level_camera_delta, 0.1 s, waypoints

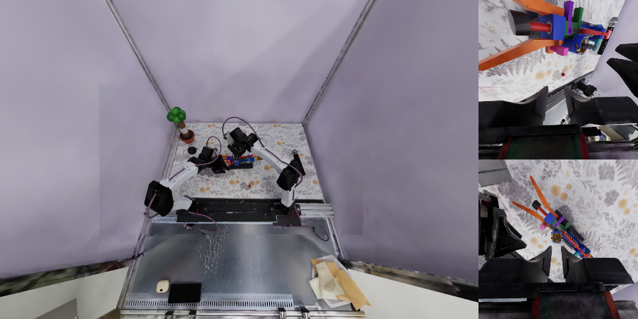R -18 780 487, -38 86 35, 66 0 75, 24. L -89 844 408, 60 75 30, 74 -65 15, 36. Camera 972, 0 87 50, 100 0 0

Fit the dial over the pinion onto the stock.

R502495499500500500499 L500500500499500500501
